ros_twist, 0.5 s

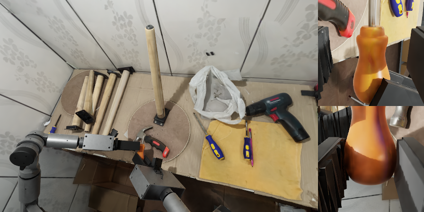R 497 66 125, 43 74 -51, 0 -57 -82, 29. L 535 99 137, 17 -81 -56, 2 -57 82, 49. Camera 492 -126 681, 35 28 -90, 21 -95 -21

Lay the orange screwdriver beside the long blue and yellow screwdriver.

right_twist: {linear: {x: 0.000, y: 0.000, z: 0.000}, angular: {x: 0.00, y: 0.00, z: 0.00}}
right_gripper: {position: 0.000}
left_twist: {linear: {x: 0.011, y: -0.036, z: -0.023}, angular: {x: 0.00, y: 0.02, z: 0.01}}
left_gripper: {position: 0.006}
